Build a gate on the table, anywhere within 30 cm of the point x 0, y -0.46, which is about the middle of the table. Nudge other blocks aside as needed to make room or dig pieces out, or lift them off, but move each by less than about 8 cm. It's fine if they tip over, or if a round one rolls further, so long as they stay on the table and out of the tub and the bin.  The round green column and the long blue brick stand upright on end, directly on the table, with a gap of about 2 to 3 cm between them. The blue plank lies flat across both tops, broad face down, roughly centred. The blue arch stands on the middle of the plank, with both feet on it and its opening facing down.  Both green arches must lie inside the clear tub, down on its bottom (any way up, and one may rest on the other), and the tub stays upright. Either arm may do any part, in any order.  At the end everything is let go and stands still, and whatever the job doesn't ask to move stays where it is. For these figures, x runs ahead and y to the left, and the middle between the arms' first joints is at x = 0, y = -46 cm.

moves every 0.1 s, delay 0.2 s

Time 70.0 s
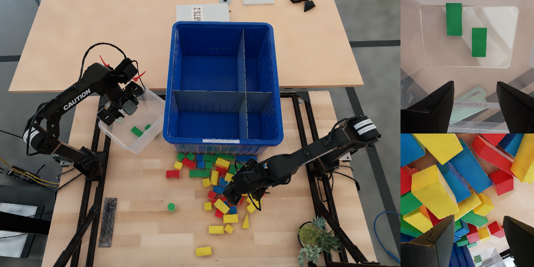C565 R531741309444583508447472420042 L426724380499600502435501424039

R515501506510488494500
R513501505508490495500
R510501504507492496500
R508501504505495498500
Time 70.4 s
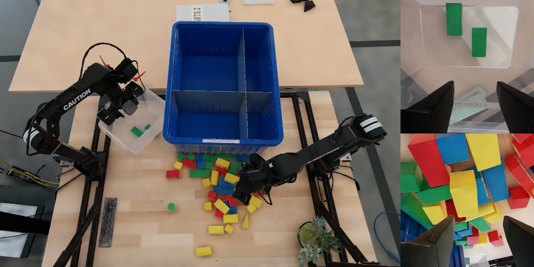C565 R538741312450586512462491408042 L426724380499600502435501424039

R505500502503497499500
R502500501
hold
hold
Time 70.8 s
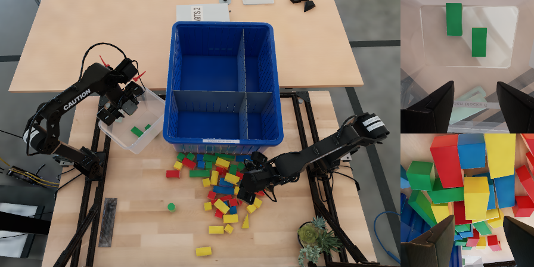C565 R541741313451586513467496406042 L426724380499600502435501424039

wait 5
R497505501
R495510503
R496509503
R497509502
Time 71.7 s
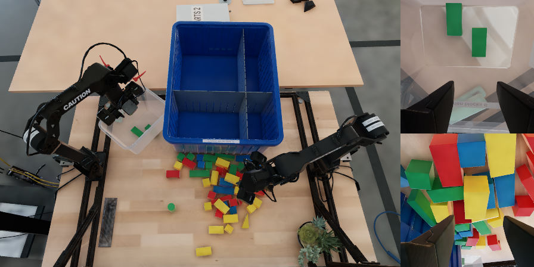C565 R539743314450586513467496406042 L426724380499600502435501424039

R496510503
R496510502
R497509502
R497508502
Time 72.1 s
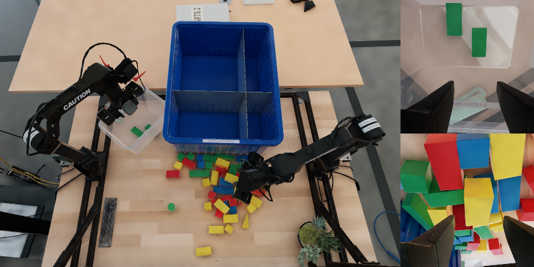C565 R537746315450586513467496406042 L426724380499600502435501424039

R497508502
R497507501
R498507501
R498506502
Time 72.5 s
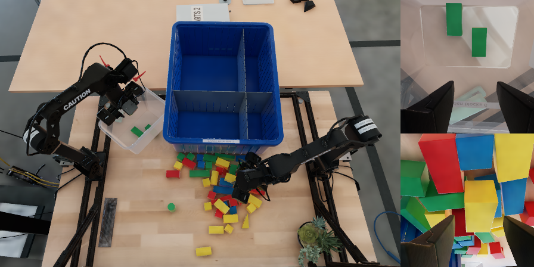C565 R536749316450586513467496406042 L426724380499600502435501424039

R498506501
R498504501
R499504501
R499504501
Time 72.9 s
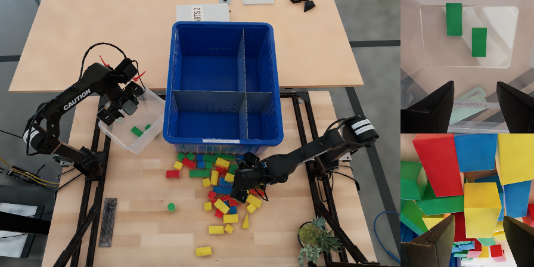C565 R535751316451586513467496406042 L426724380499600502435501424039

R499504501
R499502500
R499502500
R499503500
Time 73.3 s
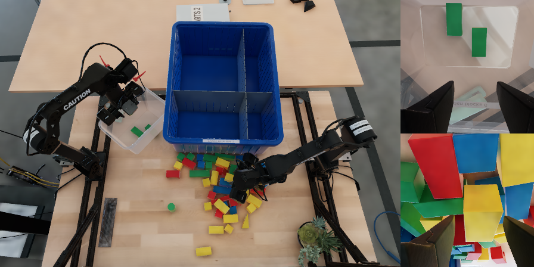C565 R535752316450586513467496406042 L426724380499600502435501424039

R499503500
R499503501
R500503500
R500503500
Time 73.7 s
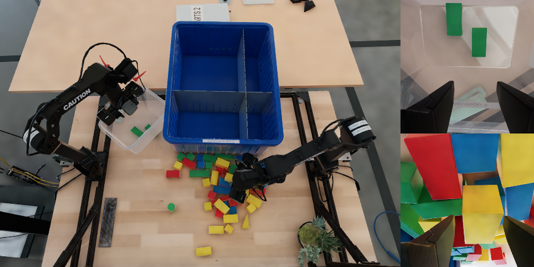C565 R534752316450586513467495406042 L426724380499600502435501424039

R500503501
R499503501
R500504501
R499503500
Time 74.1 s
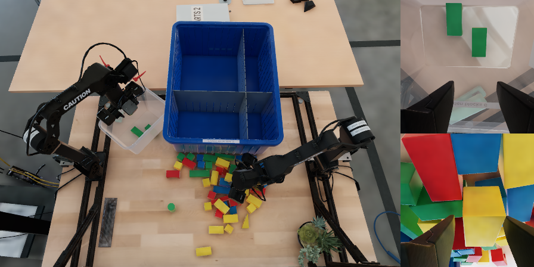C565 R534753316450586513467496406042 L426724380499600502435501424039

R500503500
R500502500
hold
hold
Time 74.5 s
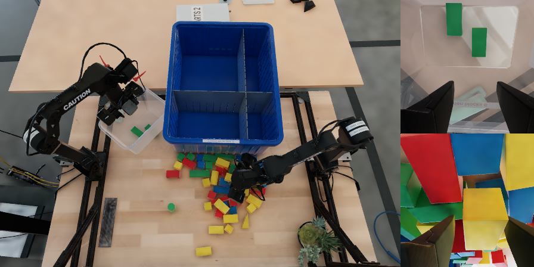C565 R533754317450586513467496406042 L426724380499600502435501424039

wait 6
R500500500500500500460
R500500501500500500460
R500500500500500500470
R500500500500500500473
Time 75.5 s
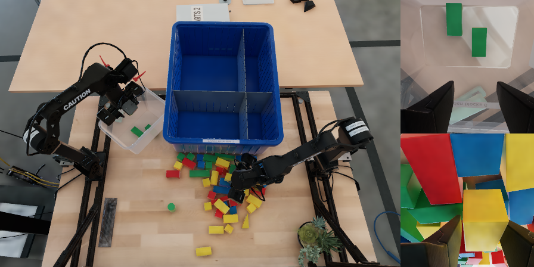C565 R534754317451586513467496406027 L426724380499600502435501424039

R500500500500500500473
R500500500500500500473
R502494499
R505490498
R504489498
R507494496
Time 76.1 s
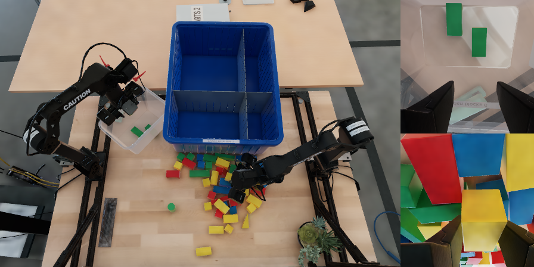C565 R534753316451586513467496406027 L426724380499600502435501424039

R510498494
R512499494
R511499495
R509499496
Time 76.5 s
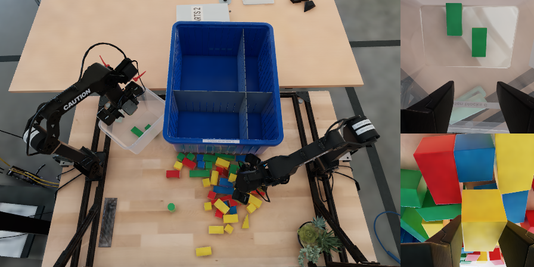C565 R538751314451586513468496405027 L426724380499600502435501424039

R508499496
R508500496
R508500496
R507500497
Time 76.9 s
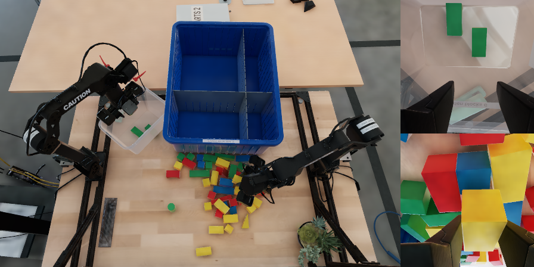C565 R542751313451586513468496405027 L426724380499600502435501424039

R507500497
R506499497
R505499498
R504500498
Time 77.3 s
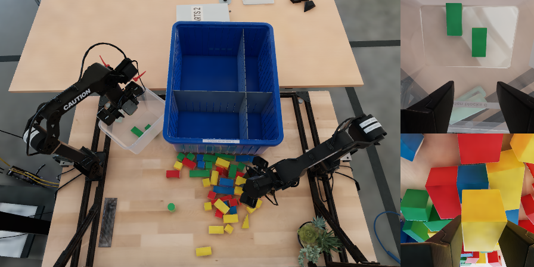C565 R544751312451586513468496405027 L426724380499600502435501424039

R504501498
R503502499
R503502499
R502501499
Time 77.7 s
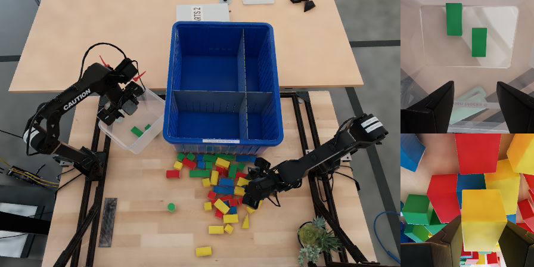C565 R546752311451586513468496405027 L426724380499600502435501424039

R502501499
R502502499
R502502499
hold
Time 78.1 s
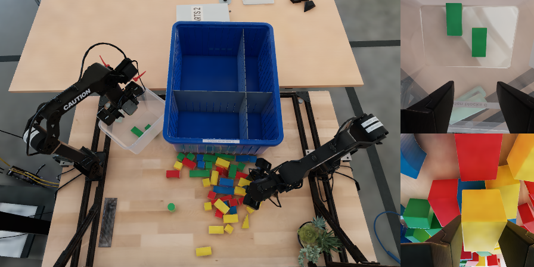C565 R547752311451586513468496405027 L426724380499600502435501424039

R501501501
R501502500
R500502500
R499501500
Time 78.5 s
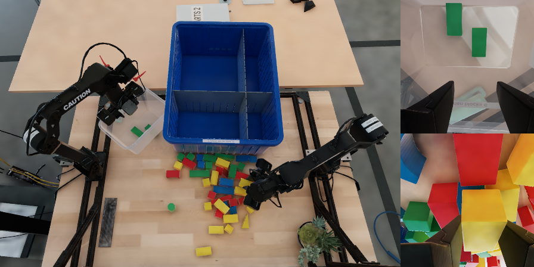C565 R547753310451586513468496405027 L426724380499600502435501424039

R500502500
R501502500
R500503500
R500503500
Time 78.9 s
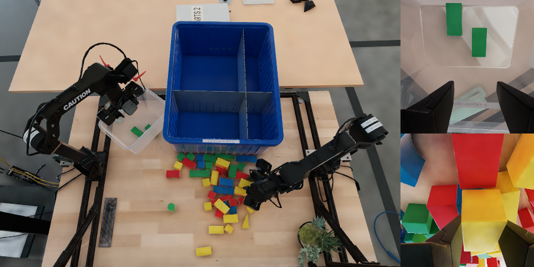C565 R547754310450586513468496405027 L426724380499600502435501424039

hold
hold
hold
hold
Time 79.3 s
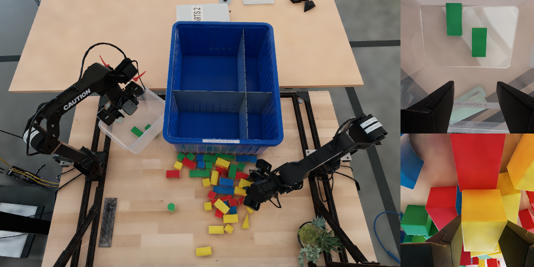C565 R547754310450586513468496406027 L426724380499600502435501424039

hold
R501501500500500499514
R501501501500500499508
R500500500500500500506
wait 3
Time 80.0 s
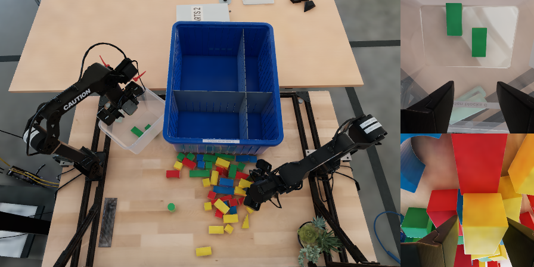C565 R548755310451586513468496405035 L426724380499600502435501424039

R499493500
R499487501
R500485500
R500485500
R500485500
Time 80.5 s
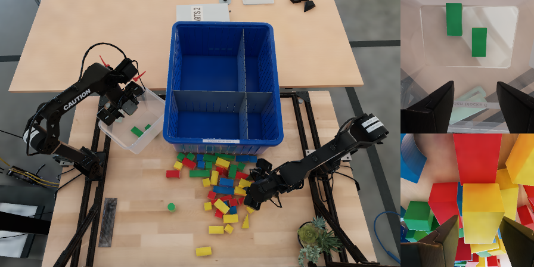C565 R547752310451586513467496406035 L426724380499600502435501424039

R500485500
R500491500
R500497500
hold
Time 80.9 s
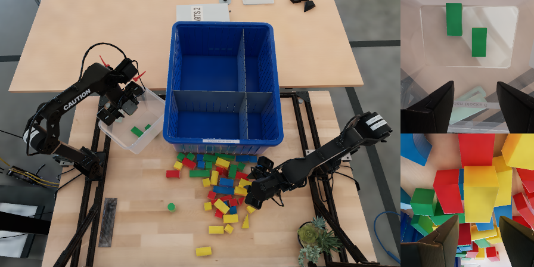C565 R548746310451586513467496406035 L426724380499600502435501424039

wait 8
R496499500500498498500
R489498501499494495500
R480495503498490493500
R475493505498487493500
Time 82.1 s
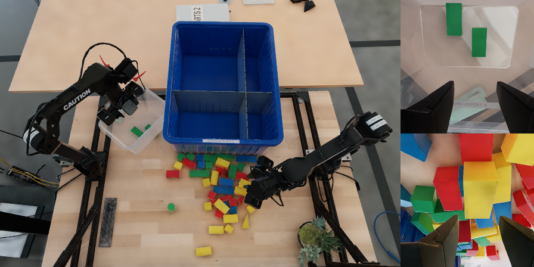C565 R546745311452587513469496405035 L426724380499600502435501424039

R476493506498487494500
R483496505498490496500
R493499502499495498500
hold
